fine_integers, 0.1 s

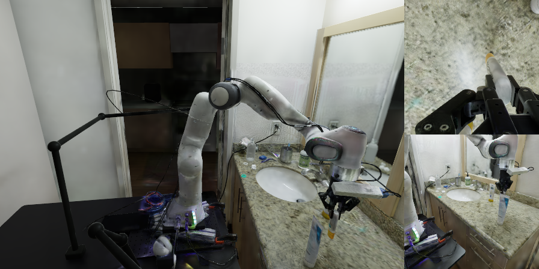R 531 -299 149, 1 -3 -100, -94 35 -2, 21. Camera -60 -880 704, 13 94 -33, 99 -13 0
53133,-29871,14933,17852,-25787,458,2110

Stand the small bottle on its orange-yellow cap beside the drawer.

55799,-33780,14639,18115,-25684,-38,4
